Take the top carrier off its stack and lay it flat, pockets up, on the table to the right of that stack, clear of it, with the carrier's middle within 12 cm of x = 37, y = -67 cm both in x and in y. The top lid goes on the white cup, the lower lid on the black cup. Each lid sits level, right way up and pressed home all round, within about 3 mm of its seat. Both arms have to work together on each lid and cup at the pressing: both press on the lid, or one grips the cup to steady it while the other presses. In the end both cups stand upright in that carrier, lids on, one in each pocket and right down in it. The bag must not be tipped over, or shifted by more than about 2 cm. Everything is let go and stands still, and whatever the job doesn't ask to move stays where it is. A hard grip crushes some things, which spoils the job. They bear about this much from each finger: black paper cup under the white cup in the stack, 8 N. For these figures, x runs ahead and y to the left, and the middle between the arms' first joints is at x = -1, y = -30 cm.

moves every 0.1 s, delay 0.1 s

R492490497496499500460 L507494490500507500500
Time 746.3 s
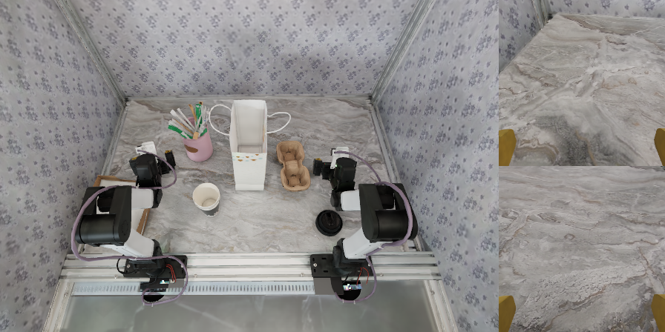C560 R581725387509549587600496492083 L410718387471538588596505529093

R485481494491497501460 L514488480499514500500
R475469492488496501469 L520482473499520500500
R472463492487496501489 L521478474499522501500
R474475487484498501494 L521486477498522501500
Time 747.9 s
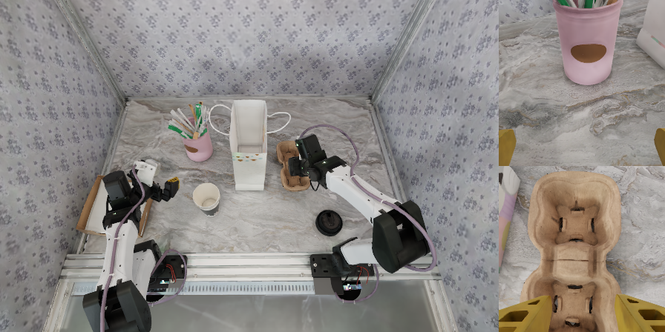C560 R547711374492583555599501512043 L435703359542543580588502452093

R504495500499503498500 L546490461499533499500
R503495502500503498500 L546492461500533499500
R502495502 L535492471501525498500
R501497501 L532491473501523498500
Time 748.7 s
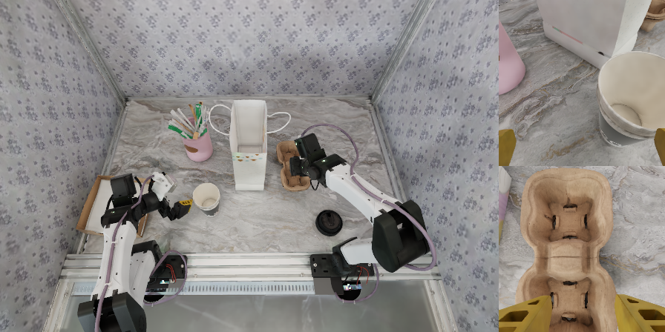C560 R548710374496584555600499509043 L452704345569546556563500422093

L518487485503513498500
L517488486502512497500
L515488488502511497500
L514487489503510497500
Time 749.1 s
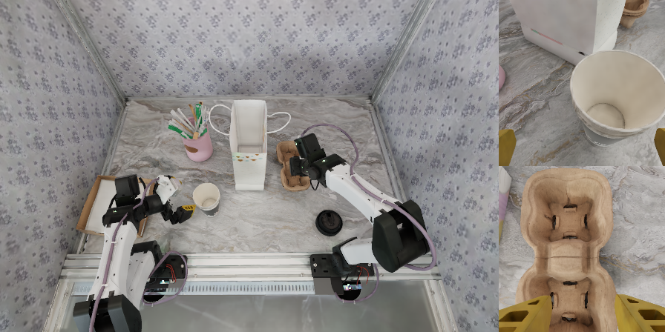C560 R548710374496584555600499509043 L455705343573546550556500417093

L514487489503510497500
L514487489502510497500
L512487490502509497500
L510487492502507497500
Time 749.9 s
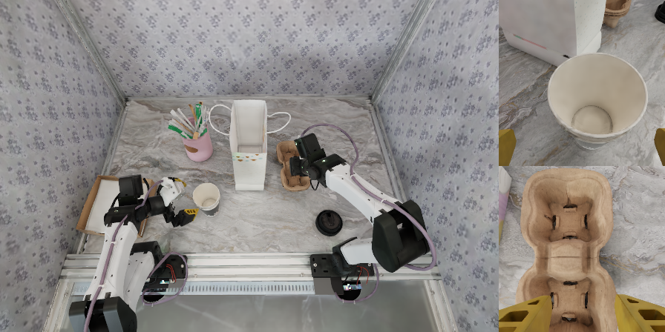C560 R548710374496584555600499509043 L459703340577545544549501413093

L505490496501504497500
L504494496500503498500
L502499497
hold
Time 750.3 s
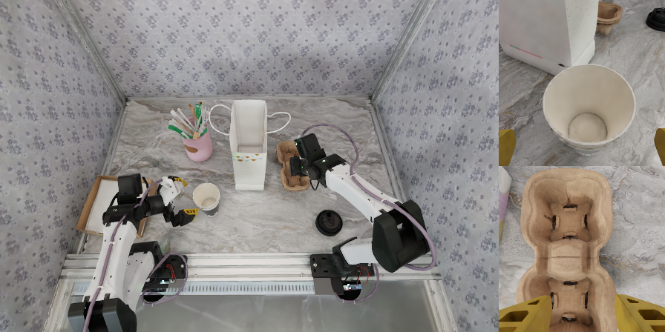C560 R548710374496584555600499509043 L460701339580543542546501411093

hold
hold
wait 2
R494507511 L504506504501499499500
R490513519 L508511506
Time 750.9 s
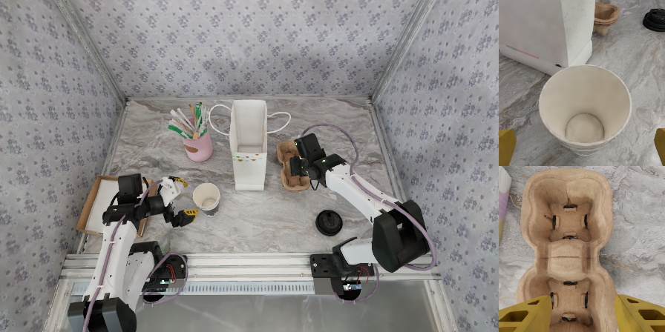C560 R548711375496584554600499509043 L460701339580543541546501411093

R489513520 L508513507501499498500
R489511520503500502500 L506516508501496498500
R489505519504500503500 L503515511501495499500
R489504520504501503500 L504514511501495500500
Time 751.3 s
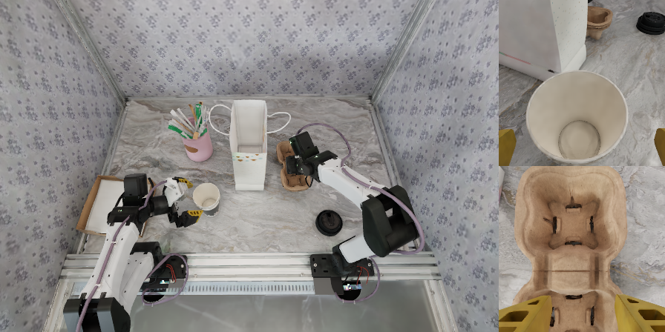C560 R545717379497585552600498509043 L464704339583540538542499409093

R492502515504501502500 L501511511502494500500
R494503511504501502500 L501511510501494501500
R496504508503501502500 L501512510501494501500
R497506507503501501500 L502512509501495502500
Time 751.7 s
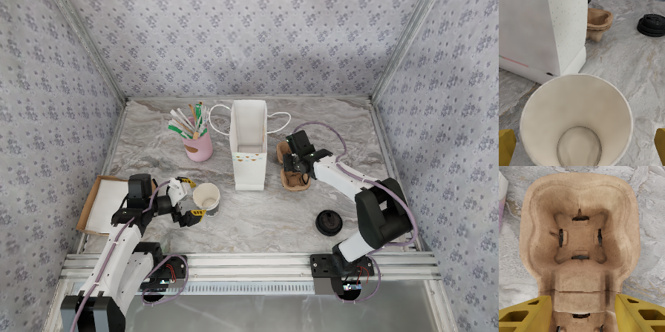C560 R543718382496584554600499510043 L467704340584539539542500409093

R499509504 L502512509500494502500
R500510503 L502513509500494502500
R501512501 L503513509499494501500
R502514499 L500514508498494501500
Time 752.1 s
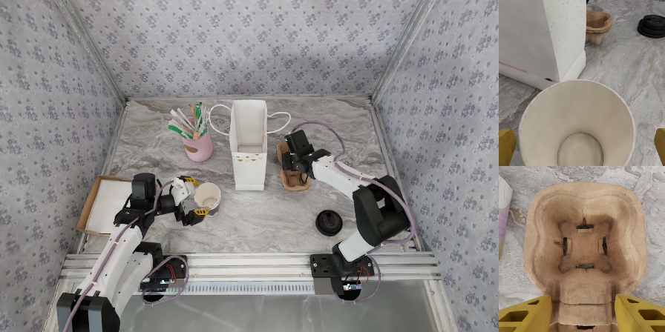C560 R542719384495583555600500510043 L469704341584538539542503409093

R503513497 L498514507497493501500
R504510497 L496514506497493502500
R504509497 L496514504498494502500
R504509496 L496514504498495502500
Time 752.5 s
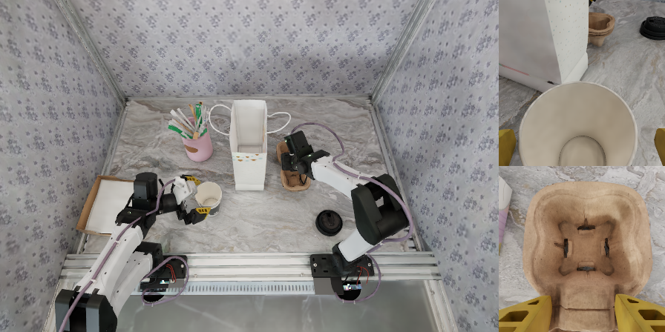C560 R542720384495583556599500510043 L469704342583538540543502410093

R504509496 L496514503498495501500
R504507497 L496511503498495501500
R502503499 L498503504500497501500
L499498504
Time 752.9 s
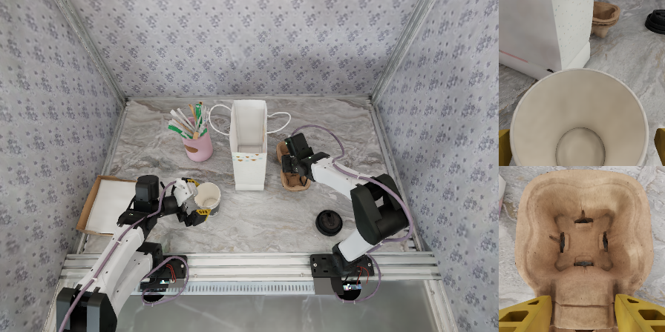C560 R543722383495583555600499509043 L468709342581541542547499412093

L500497502
L500497501
L500498501
L500498500
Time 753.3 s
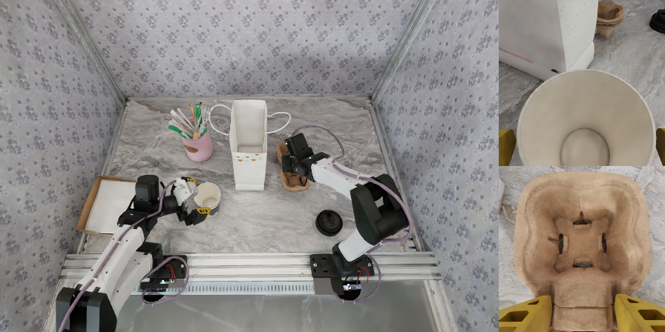C560 R543722383496583556600499509042 L468708343581541543547500412092

L500498500
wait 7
R500502500499500500495 L502498500501501499495
R500503500499500500495 L503498501501501500495
R500503500499500500495 L503498501501500500495
R500501500500500501495 L503498501501500500495
R500500500500500501495 L502498502501500500495
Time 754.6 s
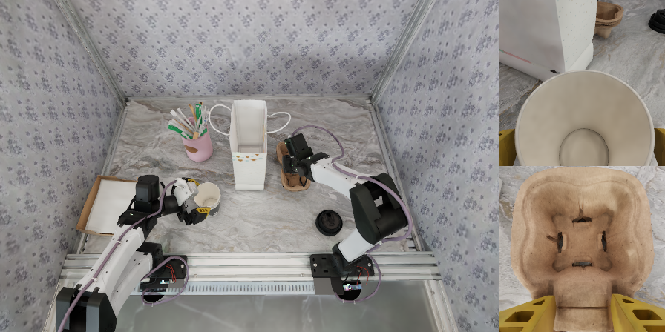C560 R543723383496584555600499509035 L469708342581541542546500411086

R500500500500500501495 L500499503500499500495
R500499500500500501495 L500498503501499500495
R500500500500500501495 L500498503501499500495
R499494500500500501508 L500492503501499500508
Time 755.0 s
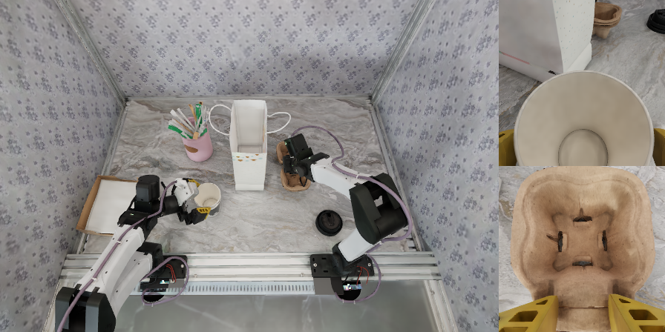C560 R543723383496584555600499509034 L469708343581540542546501411085

R499487500 L500486503
R499480500 L500478502
R499473500 L500476500
R501461501 L499473497496499500500
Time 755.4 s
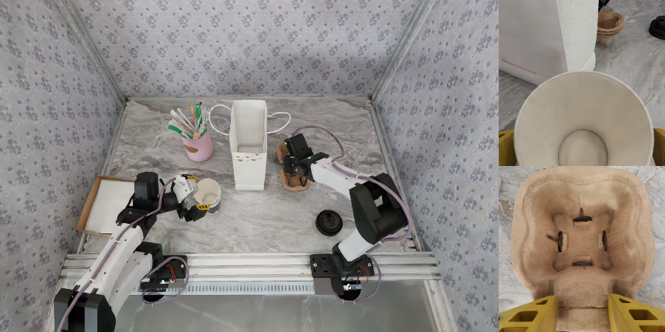C560 R543722383497584554600499509034 L469702345581538544546504411085

R503451501 L499470495494499500500
R503458500 L499469494494499501500
R504471498 L498474493494499501500
R504485495 L498483491492499501500
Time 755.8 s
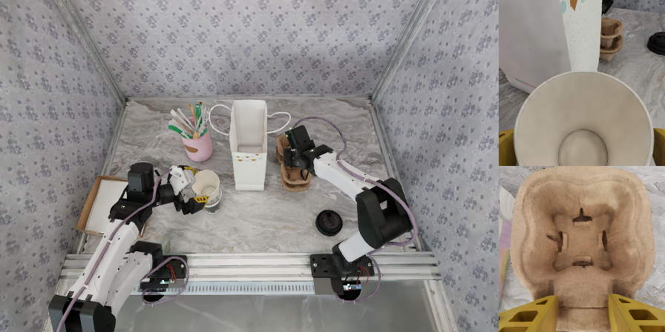C560 R542712385496583556600500508034 L469689346581537545546506411085

R503490495 L498491491492499501500
R502488498 L498494492492499501500
R501487500 L498495493493499501500
R500488502 L498495494494499501500
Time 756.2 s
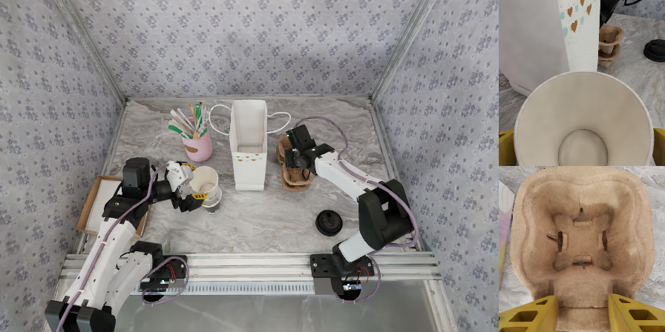C560 R543712383496584554600500508034 L469684345581538544546505411085

R499493501 L498495495494499501500
L498496495495499501500
L498495495495499501500
L499498495495499501500
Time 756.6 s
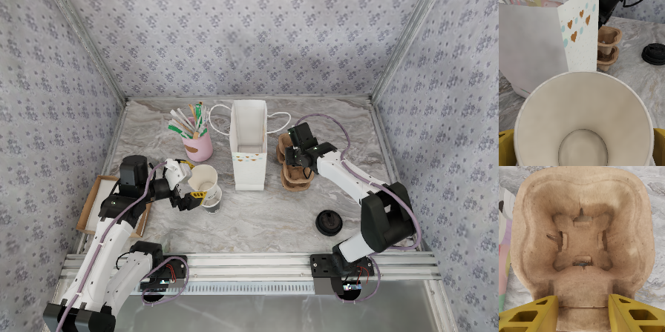C560 R543710383495584555600500509034 L469680344581537544546505411085

L499500496495499501500
L498503496495499501500
L498505496494499501500
L498505497495499501500
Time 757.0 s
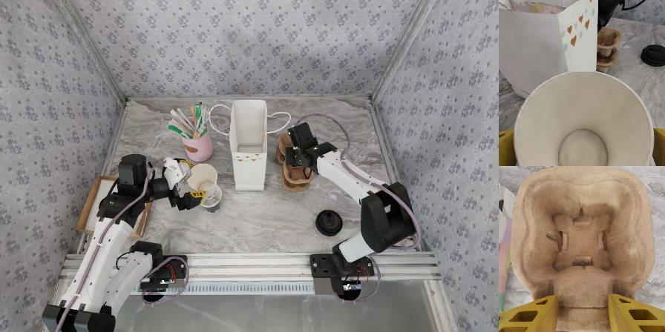C560 R543710383495584555600500509034 L469680344581538544546505411085

L499504497495499500500
L499503497495499500500
L499503498496499500500
L499502499
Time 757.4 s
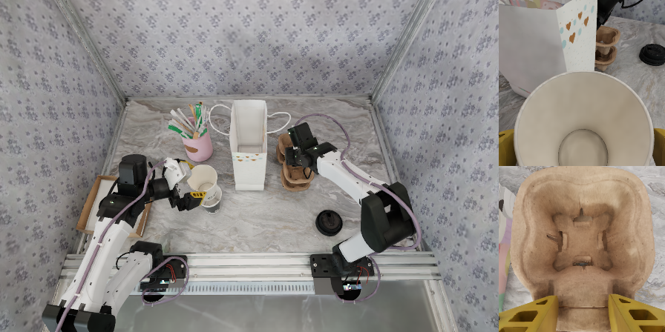C560 R543710383495584555600500509034 L469680343581539543546502411085

L499502499
hold
hold
hold
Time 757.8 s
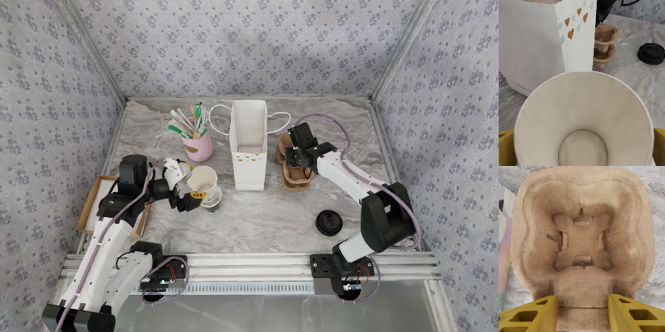C560 R543710383495584555600500509034 L469681343581540543547500411085

hold
R512500498 L515499498
R525500495 L529499495501499500500
R523500494 L526498497
R527501489 L526500503502494499500
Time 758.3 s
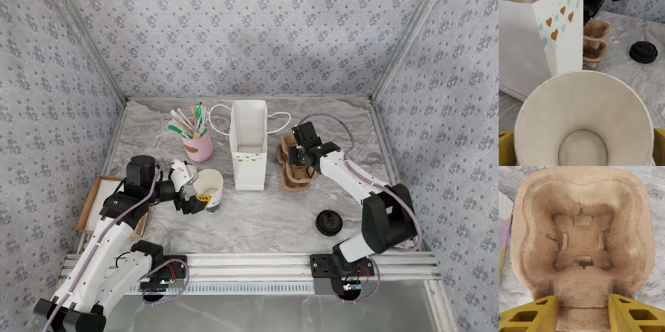C560 R549709384497583555600500506034 L477681339583542536541498409085

R527504487500497500500 L527502507503491499500
R536506485499497500500 L539504502503493499500
R527505489 L528504507503492498500
R524503489500496500500 L526506512503489498500
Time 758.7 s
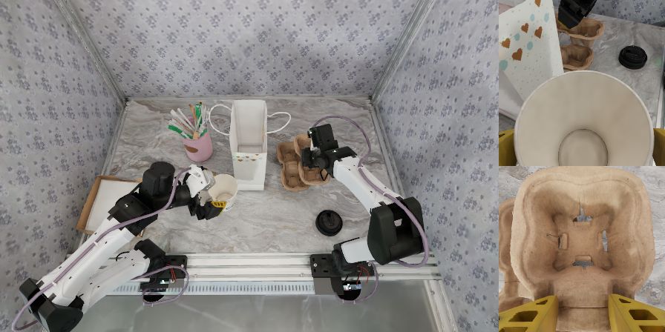C560 R561708381498583556600499505034 L488680335583542536540499409085

R526505487499495500500 L529511512503489498500
R536506485499496500500 L539513506503491498500
R539505484499497500500 L541515504503492497500
R537506482498495500500 L539514507504490496500
